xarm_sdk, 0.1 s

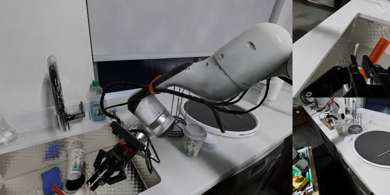R 455 584 35, -39 85 -36, 88 46 13, 14. Camera 135 556 462, 84 -36 -41, -37 -93 4
arm.set_servo_cartesian([454.7, 584.3, 35.3, 159.6, -67.7, 136.6])
arm.set_gripper_position(143)

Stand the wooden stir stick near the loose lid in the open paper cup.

arm.set_servo_cartesian([455.1, 583.6, 36.4, 159.1, -67.7, 137.1])
arm.set_gripper_position(379)
